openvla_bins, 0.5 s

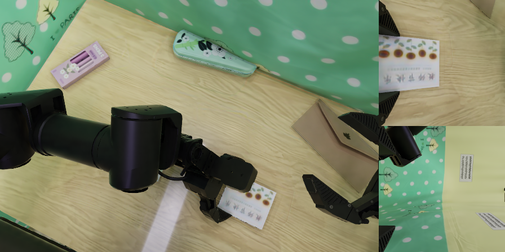R 190 18 469, -81 -59 -2, 57 -79 21, 108. L 105 159 727, 49 44 75, -43 87 -23, 88. Camera 765, 0 -25 -97

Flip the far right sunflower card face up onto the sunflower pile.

128 128 128 128 128 128 255 130 130 135 128 128 128 183
